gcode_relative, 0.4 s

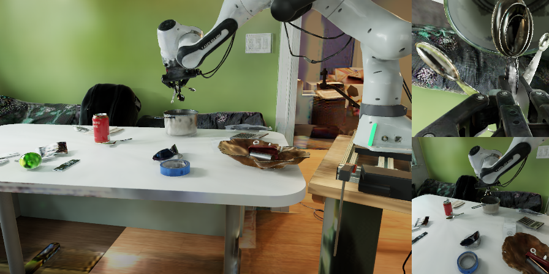R 820 0 212, 29 -57 -77, 77 61 -16, 14. Camera -30 1141 352, 51 -83 -25, -85 -52 0

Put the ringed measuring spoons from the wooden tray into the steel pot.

G91 G1 X7.0 Y-1.6 Z-6.5 A0.0 B0.0 C1.4 S0.0
